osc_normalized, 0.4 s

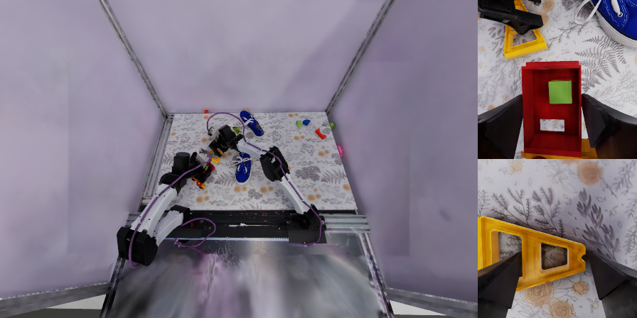R 444 161 19, 36 64 -68, 87 -50 0, 83. L 244 209 128, 63 -47 -62, -68 -72 -14, 67. Camera -174 6 953, 50 3 -87, 1 -100 -2

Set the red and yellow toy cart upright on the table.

[-0.161, -0.084, 0.339, 0.034, -0.031, -0.008, -1.00, 0.000, 0.000, 0.000, 0.000, 0.000, 0.000, -0.36]
